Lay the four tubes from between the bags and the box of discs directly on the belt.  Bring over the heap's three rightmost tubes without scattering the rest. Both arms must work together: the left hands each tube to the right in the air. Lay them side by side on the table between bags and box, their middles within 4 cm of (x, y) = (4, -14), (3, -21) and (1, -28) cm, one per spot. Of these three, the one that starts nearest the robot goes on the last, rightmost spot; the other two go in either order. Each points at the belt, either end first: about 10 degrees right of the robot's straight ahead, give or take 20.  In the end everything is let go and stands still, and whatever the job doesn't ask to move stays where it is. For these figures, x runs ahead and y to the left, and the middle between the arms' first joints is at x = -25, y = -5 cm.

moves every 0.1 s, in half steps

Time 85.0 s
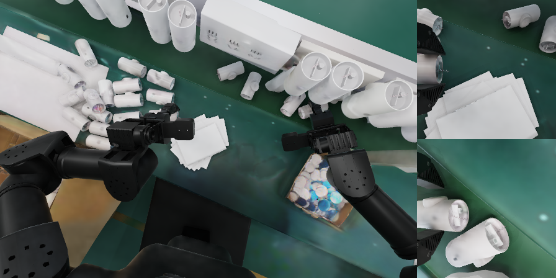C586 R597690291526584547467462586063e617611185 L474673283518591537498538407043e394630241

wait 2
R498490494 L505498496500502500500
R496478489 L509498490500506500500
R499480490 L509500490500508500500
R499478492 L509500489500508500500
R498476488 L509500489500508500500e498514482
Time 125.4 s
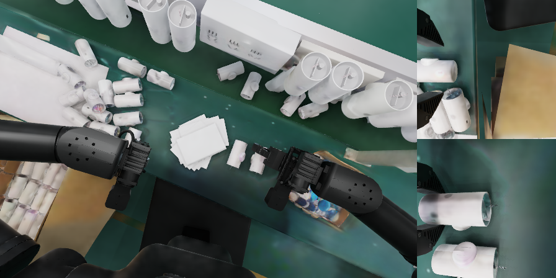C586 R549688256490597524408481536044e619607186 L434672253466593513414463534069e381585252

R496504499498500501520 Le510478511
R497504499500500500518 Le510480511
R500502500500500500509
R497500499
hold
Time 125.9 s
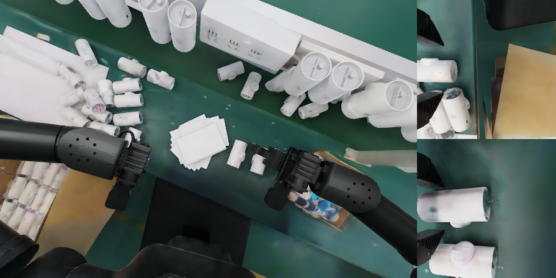C586 R548689256489597523408481536063e618607186 L434672253466593513414463534069e382583253

hold
hold
hold
hold
hold
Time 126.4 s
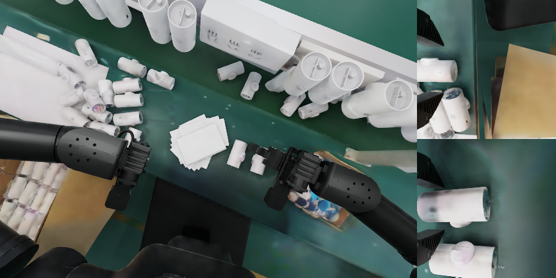C586 R548689256489597523408481536063e618607187 L434672253466593513413463534069e382583253

L492518503
L485536505
L476550504
L474556505
L476550504e504506505
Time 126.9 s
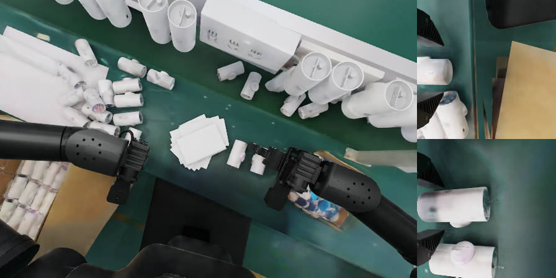C586 R548689256489597523408481536063e618607187 L431683254466593513413464534069e382585252

L478542503e506504506
L485528505
L491518503
L494508502501500502494
L496504501501500502494
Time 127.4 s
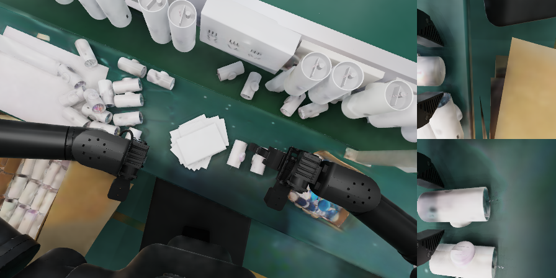C586 R548689256489597523408481536063e618607187 L428688255466593513413463534067e382586253

L498502501501500502489
L498502501501500502489
L498500501500500500489
L499500503500500500489
L499500503500500500489
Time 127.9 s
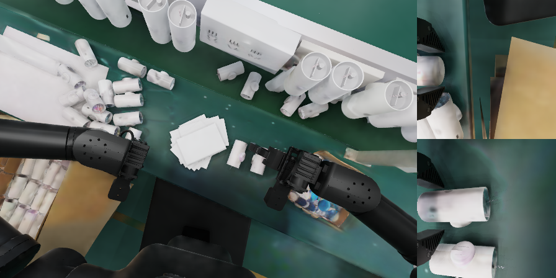C586 R548689256489597523408481536063e618607187 L428688255465593513414463534051e382586253

L501500502500500500489
L500500500500500500489
L502500499500500500489
L504502499499500498489
L502502499499500498494
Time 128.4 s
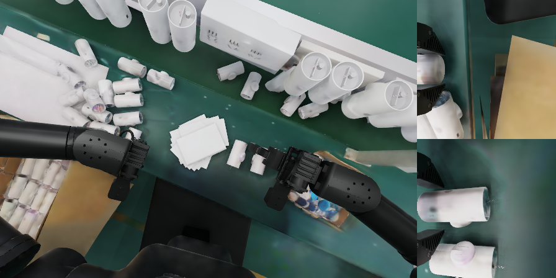C586 R548689256489597523408481536063e618607187 L428688255465593513414462534044e382586253

L502500499499500498494
L503490490500500500494
L504482480500500500504
L509452465
L513428458
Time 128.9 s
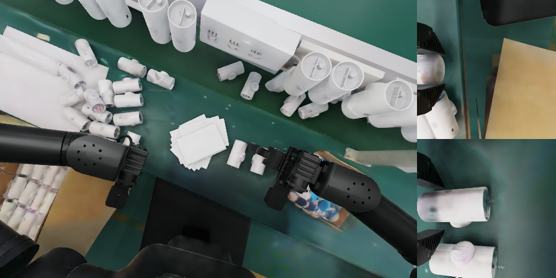C586 R548689256489597523408481536063e618607187 L429681249464593513414462534044e381585251

L519432468
L517446482
L511470494
L504490501e503486501
Le503488501
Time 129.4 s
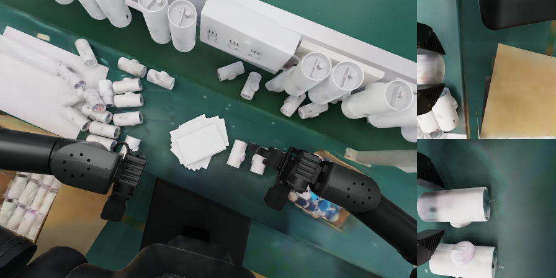C586 R548689256489597523408481536063e618607187 L431673246465593513414463534044e380583250

hold
hold
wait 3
R502494499 L510498499499500496500
R504486499 L523498499497500492500
R504480499 L532498500499500490500
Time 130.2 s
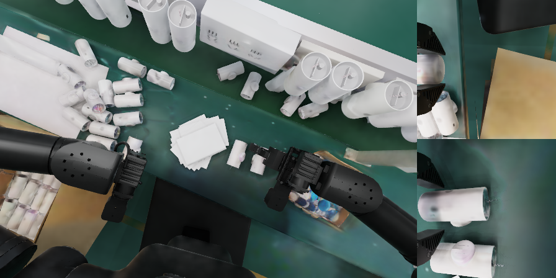C586 R548688256489597522409481536063e619607186 L434672245468594512413466534044e381581251

R504486501 L520498502
R504486501 L519498500499500496500e516480516
R504482499 L525500498496500495500e519478519
R504476501 L528498501497502492500
R504476501 L528500501497500492500
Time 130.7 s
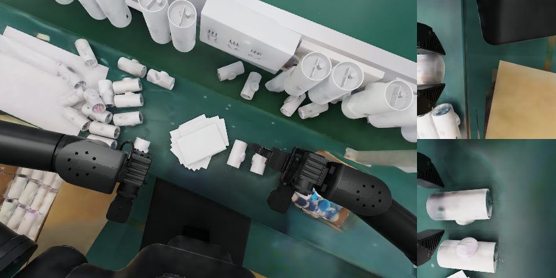C586 R549683255489597522409481536063e620605186 L440672245474596509411472536044e384579255

R504478501 L530498502499500492500
R504478501 L530500502499500490500
R506478500 L530500500497500491500
R506478500 L527498499497500492500e515488512
R502480499 L528498501497500492500e515488514
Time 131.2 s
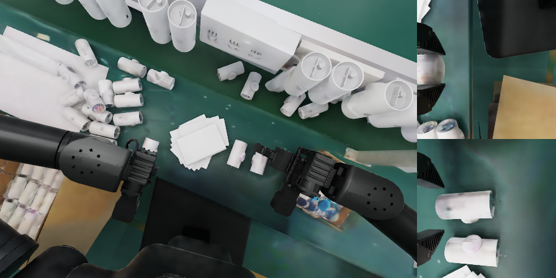C586 R549678255489597523409481536063e620602185 L448672244481598507409480536044e387577257

R498482501 L528498501497500492500
R496482501 L530500502497500492500
R496482501 L530500502497500492500
R496482501 L530500500497500492500
R496482501 L530498500497498492500
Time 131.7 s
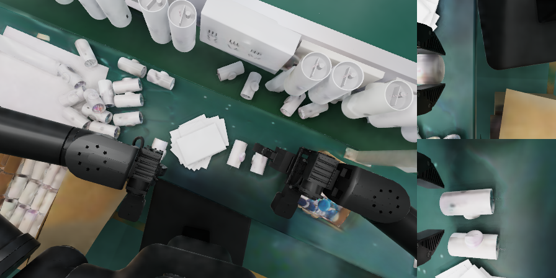C586 R549674255489597522408482536063e621601186 L455672244488599504408487537044e390576259

R496482501503500501500 L530498500497498492500
R496482501 L530500500499500490500
R500488500 L522500501498500494500e501510502
R496490501501500502505 L522500501498500494500
R492490501501500502505 L527500499497500492500
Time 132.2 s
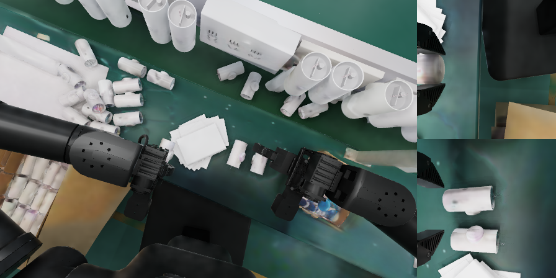C586 R547671255488597523409480536066e621601186 L462671243494600502407494537044e392577261

R490490501 L529500498497500492500
R488490502 L530500500497500492500
R486488503501500504500 L530498500497500491500
R486488503 L530498500497500491500
R488490502 L530500500497500492500
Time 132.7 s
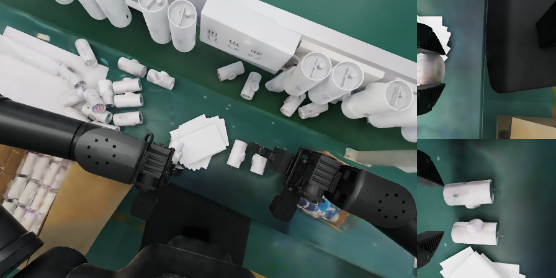C586 R545669255487596524409479536068e621601187 L469671242502600499407502537044e394577262

R487490500 L532500500497500492500
R489492499 L522500501498500494500
R490492501503498501500 L520500502498500494500
R488492502 L525498500497500492500
R486490503501500504500 L531498498497500492500
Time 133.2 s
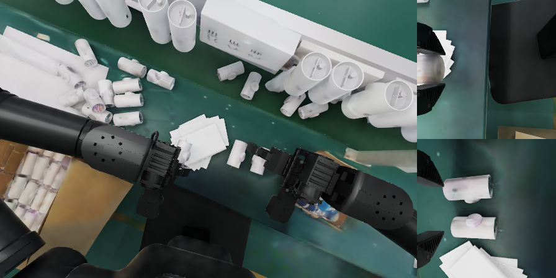C586 R542667255486596524409478535068e620602188 L476671242508600497407508537044e396578264

R485490501 L531500498497500492500e506514504
R488490502e496514501 L532500500497498491500e505516502
R485490501501498502500e494514502 L532500500497498491500
R483492500 L530498500497500491500
R485492499501500504500 L529498498497500492500
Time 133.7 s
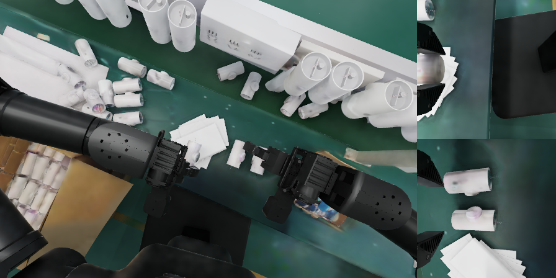C586 R539665256484596525409476535068e619604189 L484671241515599494408517536044e399580265

R489494499 L519500500
R491496499 L522500501498500494500
R491494499 L528498501497500491500
R487492498 L530498500497500491500
R485490501501500504500 L529500498497500492500
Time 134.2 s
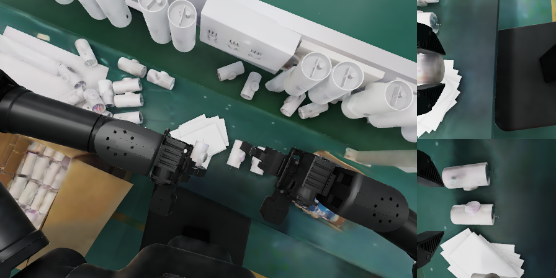C586 R536664256483595525410475535068e618605190 L490670241522597492410523536044e401581267

R485490501 L531500498497500492500
R485490501 L532498500495500491500
R485490501 L530498500495500491500e508516504
R485490501503498503500 L530500500497500492500e508518504
R490494501 L521500499
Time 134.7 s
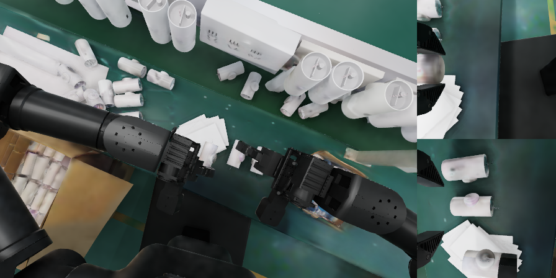C586 R533661256481595526410472534068e618606192 L497670240528595488411530535044e403584268

R492494501501500502506 L522500501498500494500
R489494499500500500506 L528498501497498492500
R485492501 L532498500497498491500
R485492501501500502500 L532498500497500491500
R485492501 L530500500497500492500
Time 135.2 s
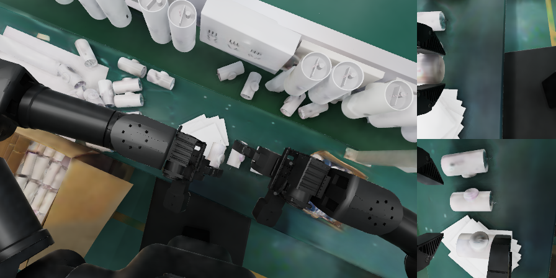C586 R530660256481594527411472535073e617607194 L504670239534593486413537534044e406585269

R485492501501500504500 L530500500497500492500
R485490499 L532500500497500491500
R489492498 L530498500499500492500
R482498502501498502500 L527498499497500492500
R478506503 L530498500497500491500
